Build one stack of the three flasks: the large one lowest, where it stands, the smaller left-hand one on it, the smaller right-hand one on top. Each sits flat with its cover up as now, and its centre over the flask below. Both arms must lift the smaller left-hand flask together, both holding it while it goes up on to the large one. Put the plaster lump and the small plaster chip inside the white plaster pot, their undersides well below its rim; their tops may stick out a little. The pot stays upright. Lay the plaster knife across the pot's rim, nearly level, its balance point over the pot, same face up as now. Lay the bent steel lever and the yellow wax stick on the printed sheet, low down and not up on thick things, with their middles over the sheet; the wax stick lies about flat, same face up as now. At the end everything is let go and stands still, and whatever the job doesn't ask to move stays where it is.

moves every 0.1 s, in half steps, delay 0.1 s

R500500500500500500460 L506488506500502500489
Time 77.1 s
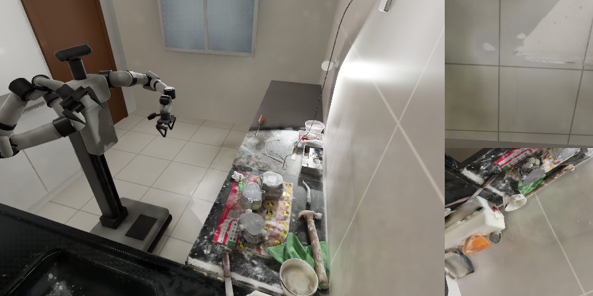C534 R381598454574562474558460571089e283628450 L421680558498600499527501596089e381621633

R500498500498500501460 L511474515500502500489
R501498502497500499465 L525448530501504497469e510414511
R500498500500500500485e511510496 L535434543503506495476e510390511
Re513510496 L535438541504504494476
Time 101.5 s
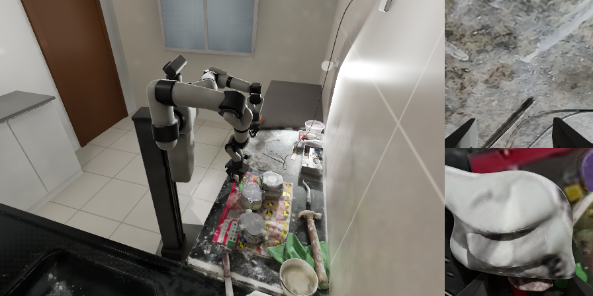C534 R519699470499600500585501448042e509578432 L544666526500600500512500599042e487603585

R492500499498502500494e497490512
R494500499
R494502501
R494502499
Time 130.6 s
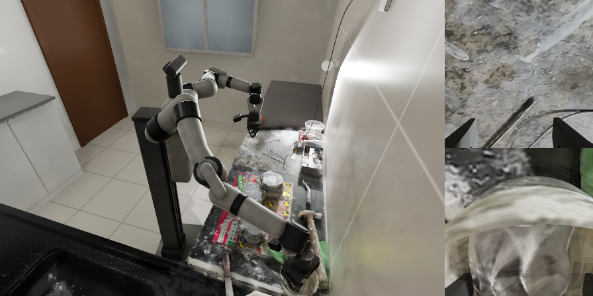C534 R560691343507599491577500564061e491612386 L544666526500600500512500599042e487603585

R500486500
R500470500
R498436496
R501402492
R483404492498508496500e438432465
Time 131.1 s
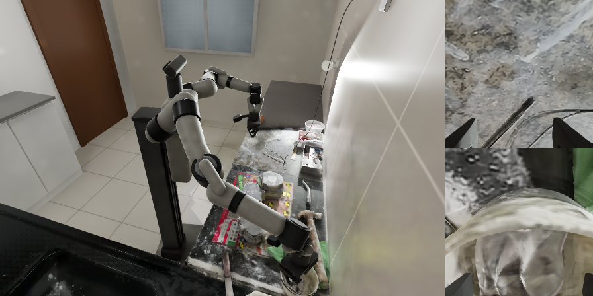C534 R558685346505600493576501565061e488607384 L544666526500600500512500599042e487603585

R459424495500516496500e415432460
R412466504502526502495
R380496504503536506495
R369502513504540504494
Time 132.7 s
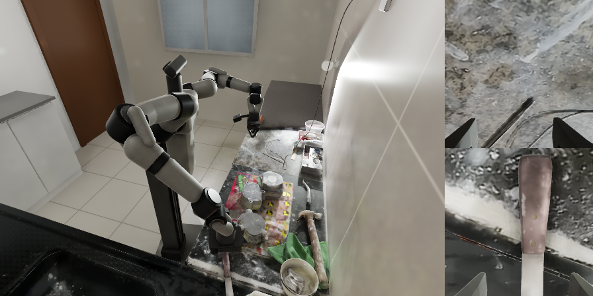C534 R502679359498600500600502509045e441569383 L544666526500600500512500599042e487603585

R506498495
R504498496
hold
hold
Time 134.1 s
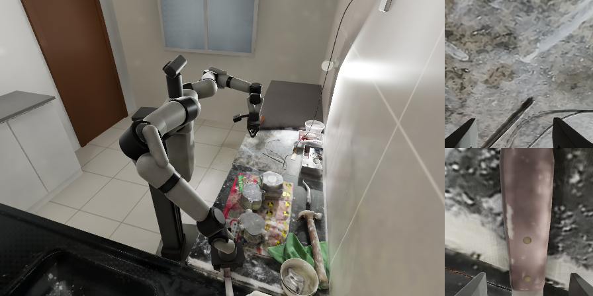C534 R504695356499600500600501508045e449579378 L544666526500600500512500599042e487603585

R502522500
R500520496
R500514500
R500506498
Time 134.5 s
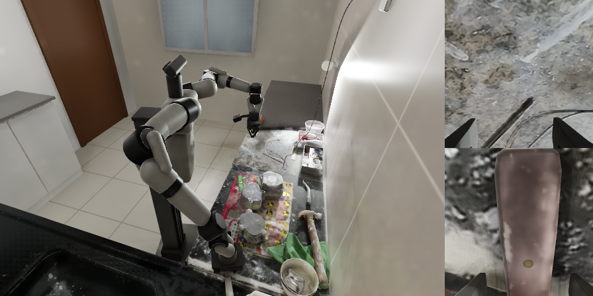C534 R504699356499600500600501508045e450581377 L544666526500600500512500599042e487603585

R500502498498498500460
R500502498498498500460
R500502498500500500470
R500502498500500500477
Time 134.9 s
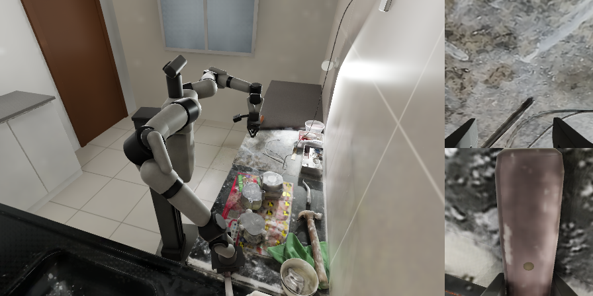C534 R504699356499600500600501508024e450581377 L544666526500600500512500599042e487603585

R500502498500500500477
R500502500500500500477
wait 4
R500486500
R500470500
R503440508500498500490
R506416515500494502490
R521412546500482500490
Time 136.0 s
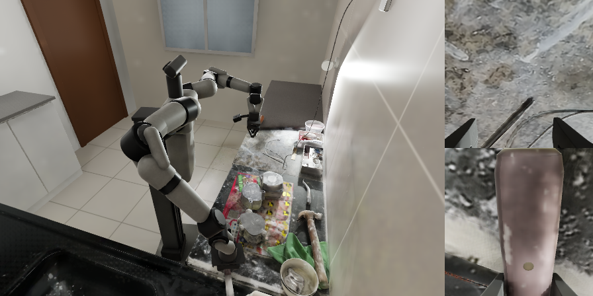C534 R504693356499600500600501509024e449578378 L544666526500600500512500599042e487603585

R532420571500470500490
R558434568500466500490
R572444546500472500490
R593466507498480500490
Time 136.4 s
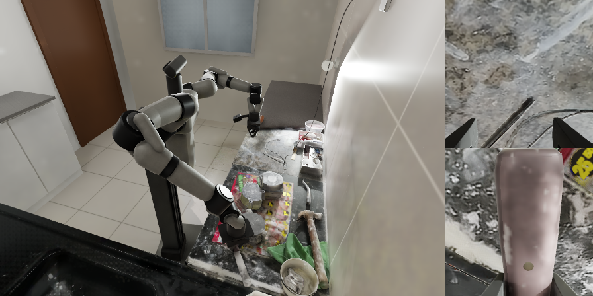C534 R515678368500600500596500529024e447575380 L544666526500600500512500599042e487603585

R609484485500486502490
R621492468502492502490
R618502474504490504490
R605508472504490504490
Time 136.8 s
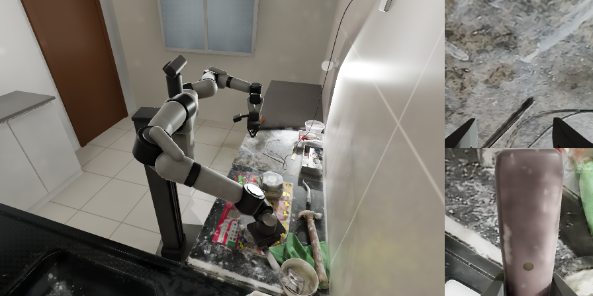C534 R536673362501600498593499536024e457584377 L544666526500600500512500599042e487603585

R595506469502490504490e576608493
R565508454500494504490e563600501
R538520447
R509546459501500508490
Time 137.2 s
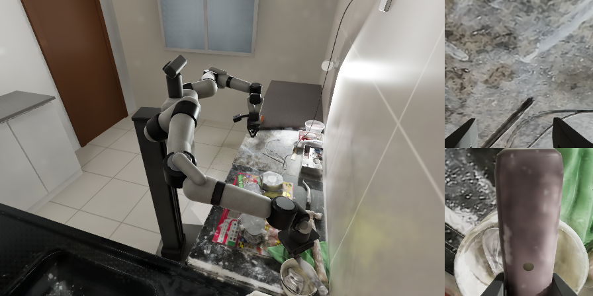C534 R555672352502600499592498540024e473601376 L544666526500600500512500599042e487603585

R512544483
R510534501
R502530500
R500524500
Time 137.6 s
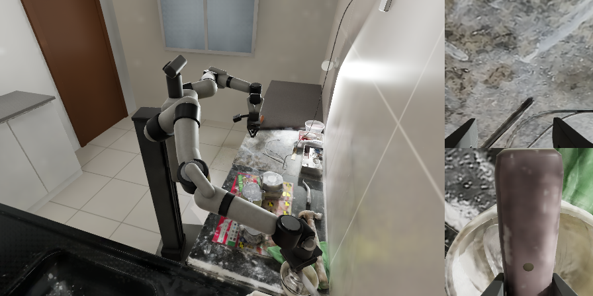C534 R557680348499600500592501540024e480610379 L544666526500600500512500599042e487603585

R500518498
R500508502500498500518
R500502500500498500518
R498502500500498500517
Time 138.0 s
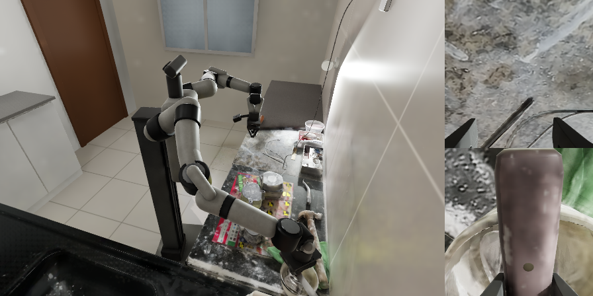C534 R557683348500600500592500540032e481611379 L544666526500600500512500599042e487603585

hold
hold
hold
hold
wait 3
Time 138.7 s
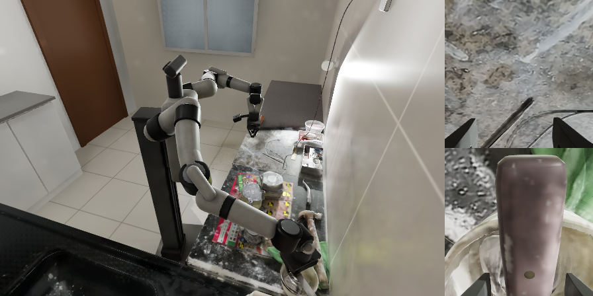C534 R557684348499600500591500541041e481612379 L544666526500600500512500599042e487603585

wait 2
R500484500
R500470500
R502448504
R503434510
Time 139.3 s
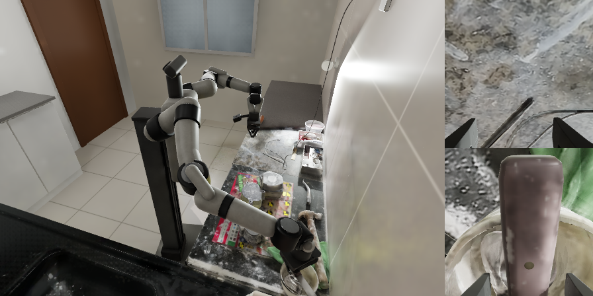C534 R556681349500600501591500541041e480610379 L544666526500600500512500599042e487603585

R522444538502510500500
R529470561502520502500
R539498596506524503500
R545510614508524503500
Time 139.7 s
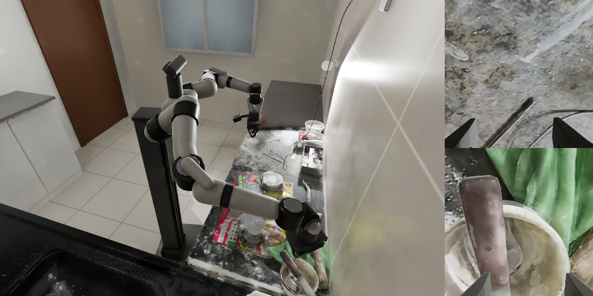C534 R562672357501600502595498532041e478605378 L544666526500600500512500599042e487603585

R550508621508526503500
R555506629508526503500
R558502632508526501500
R558504634510524501500
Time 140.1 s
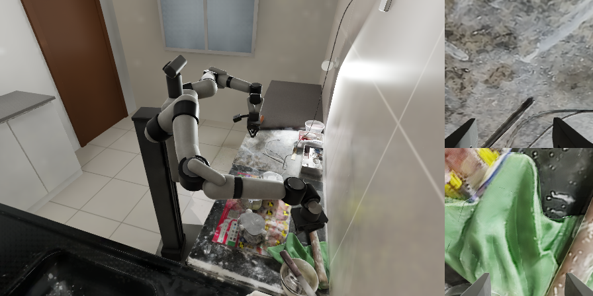C534 R572675381500600507599499512041e481607380 L544666526500600500512500599042e487603585

R545504608508518501500
R534502581504514502500
R528502565502514502500
R528502565504512502500
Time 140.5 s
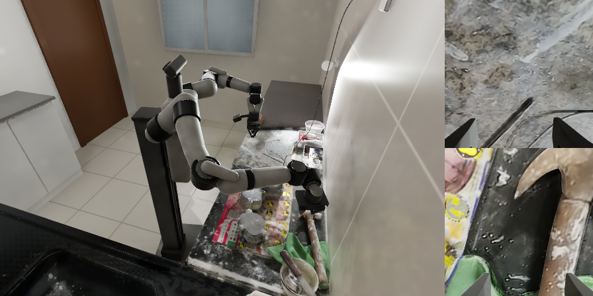C534 R580676400502599512600498498041e489612385 L544666526500600500512500599042e487603585

R526502571504512502500
R526504567504514502500
R528504565504514502500
R530504565504512502500e539500538
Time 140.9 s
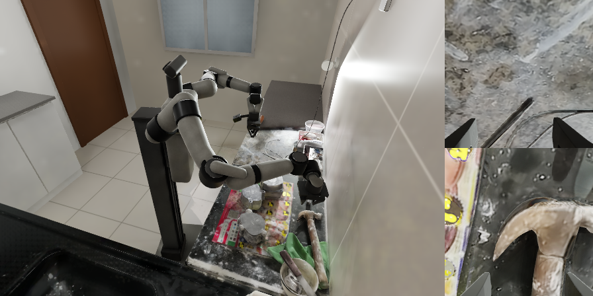C534 R586677413503599515599498489041e495614390 L544666526500600500512500599042e487603585

R528504565504512502500e539496540
R532500565504514502500
R532498567504514500500
R530502567504514500500
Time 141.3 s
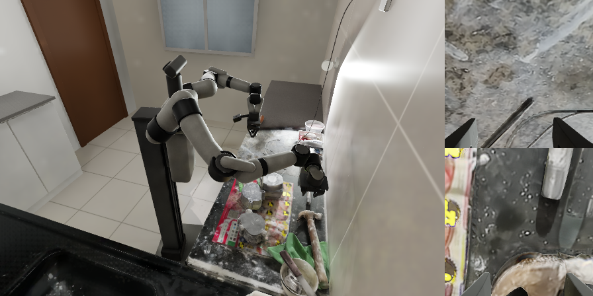C534 R591678425503599517598500479041e502615398 L544666526500600500512500599042e487603585

R527504561504512500500
R524504552502512502500
R524502548502512500500
R524500548502510500500
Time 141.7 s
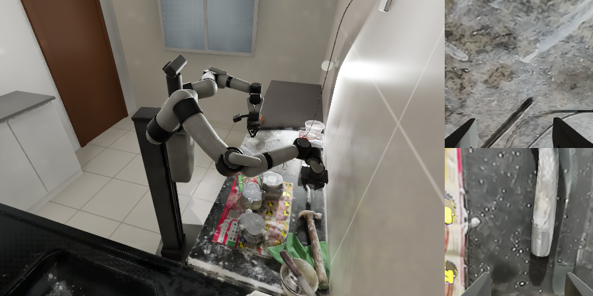C534 R596679436504598519596501471041e507617406 L544666526500600500512500599042e487603585

R521502544502508500500
R521500540502510500500
R513496523500506500500
R505496509e507488509
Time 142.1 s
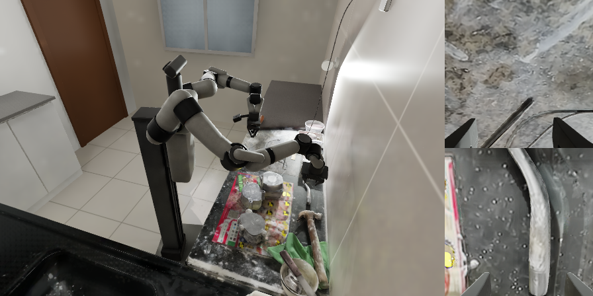C534 R599679445505598521594502466041e511618413 L544666526500600500512500599042e487603585

hold
R499502494
R498504496
R498504496
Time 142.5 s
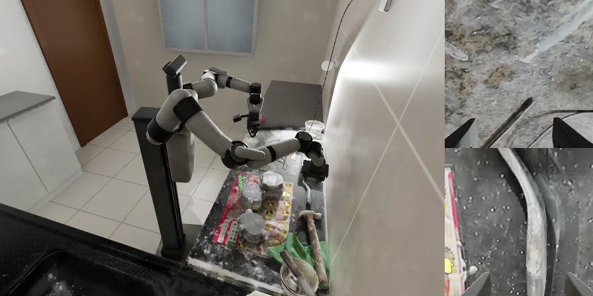C534 R600678445506598520594501466041e512617414 L544666526500600500512500599042e487603585

hold
hold
hold
hold
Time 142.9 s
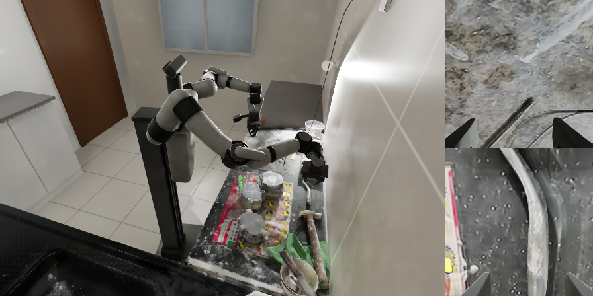C534 R600679445506598520594502466041e512617414 L544666526500600500512500599042e487603585

R504512498
R506524497
R508536497
R511536505
R506542503
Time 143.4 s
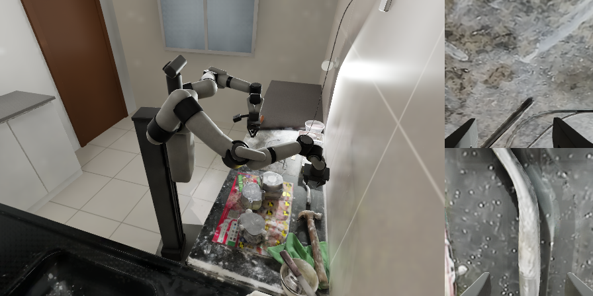C534 R601683443506598519594501465041e513617416 L544666526500600500512500599042e487603585

R506542501
R507546505
R505554509
R501544512
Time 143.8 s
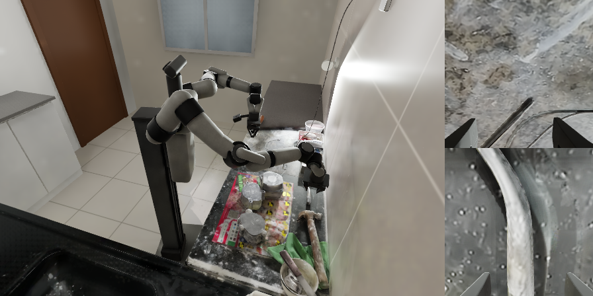C534 R603693442506598519594501465041e514621420 L544666526500600500512500599042e487603585

R499530512
R503518510
R503516506
R501510506
